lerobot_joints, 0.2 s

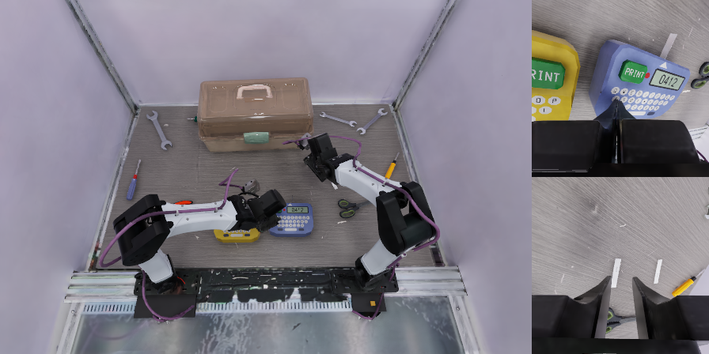R joints 23 92 58 -21 18 -22, 368 -217 86, 62 -6 -78, 48 -75 44, 30. L joints -64 95 56 -24 -18 -85, 185 -29 59, 46 -26 -85, 32 -84 43, 0. Camera -171 -9 972, 50 1 -87, -1 -100 -1
{"right_j1.pos": 23.4, "right_j2.pos": 92.1, "right_j3.pos": 57.7, "right_j4.pos": -20.5, "right_j5.pos": 18.1, "right_j6.pos": -21.8, "right_grip.pos": 33, "left_j1.pos": -63.9, "left_j2.pos": 95.3, "left_j3.pos": 56.3, "left_j4.pos": -23.7, "left_j5.pos": -17.8, "left_j6.pos": -84.6, "left_grip.pos": 0}

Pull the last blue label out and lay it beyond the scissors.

{"right_j1.pos": 30.7, "right_j2.pos": 94.2, "right_j3.pos": 67.5, "right_j4.pos": -42.9, "right_j5.pos": 15.1, "right_j6.pos": 16.7, "right_grip.pos": 39, "left_j1.pos": -63.7, "left_j2.pos": 95.8, "left_j3.pos": 53.8, "left_j4.pos": -18.2, "left_j5.pos": -18.1, "left_j6.pos": -85.3, "left_grip.pos": 0}
